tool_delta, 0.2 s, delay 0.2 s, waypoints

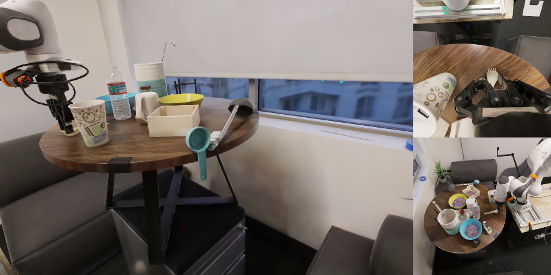R -449 196 637, 0 100 0, -79 0 61, 35. Camera 223, -2 37 93, 100 6 0

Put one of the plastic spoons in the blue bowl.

R500500480500500499465
